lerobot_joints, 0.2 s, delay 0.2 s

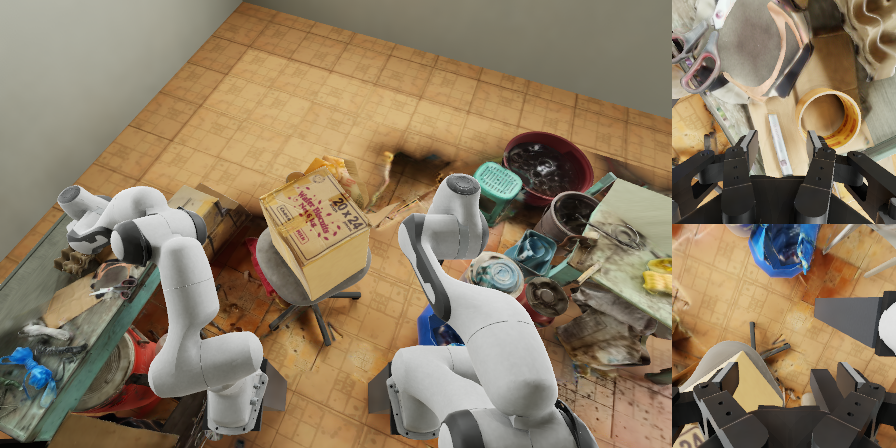R joints 0 -40 1 -154 0 111 45, 322 -276 428, -4 -1 -100, -100 -3 4, 85. L joints 17 61 39 -86 -44 131 -106, 466 805 113, -1 3 -100, 74 67 1, 45. Camera -116 -4 1388, 48 -1 -88, 3 -100 2
{"right_j1.pos": 0.3, "right_j2.pos": -40.4, "right_j3.pos": 0.6, "right_j4.pos": -154.0, "right_j5.pos": -0.3, "right_j6.pos": 111.4, "right_j7.pos": 44.6, "right_grip.pos": 100, "left_j1.pos": 16.6, "left_j2.pos": 60.8, "left_j3.pos": 39.3, "left_j4.pos": -85.9, "left_j5.pos": -44.2, "left_j6.pos": 131.2, "left_j7.pos": -106.5, "left_grip.pos": 53}

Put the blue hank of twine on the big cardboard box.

{"right_j1.pos": 0.3, "right_j2.pos": -40.4, "right_j3.pos": 0.6, "right_j4.pos": -154.0, "right_j5.pos": -0.3, "right_j6.pos": 111.4, "right_j7.pos": 44.6, "right_grip.pos": 100, "left_j1.pos": 26.6, "left_j2.pos": 51.9, "left_j3.pos": 37.3, "left_j4.pos": -98.0, "left_j5.pos": -41.9, "left_j6.pos": 134.6, "left_j7.pos": -68.9, "left_grip.pos": 60}
